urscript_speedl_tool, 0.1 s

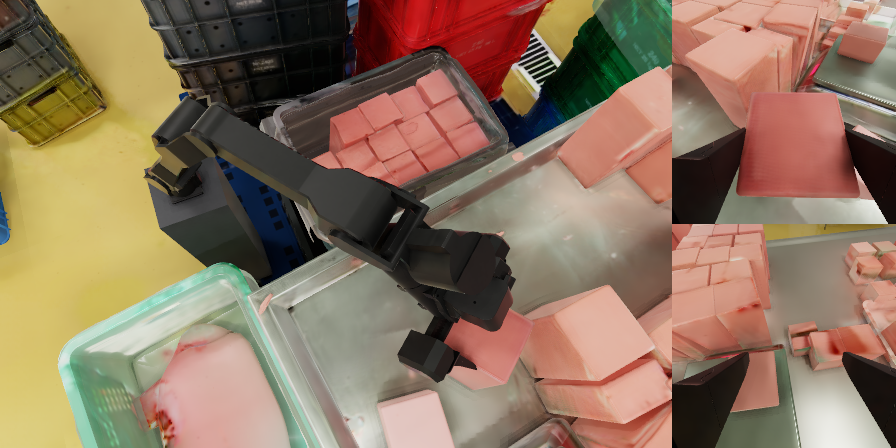R 337 489 -329, 71 64 28, 35 2 -94, 86. L 184 562 54, 67 61 -43, -53 -1 -85, 81. Camera 759, -1 94 33, 100 1 0

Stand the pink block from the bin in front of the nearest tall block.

speedl(in_tool([0.000, 0.000, 0.000, 0.00, 0.00, 0.00]), a=5) # right
rq_move(0) # right
speedl(in_tool([0.017, 0.000, 0.027, 0.00, 0.00, 0.00]), a=5) # left
rq_move(135) # left
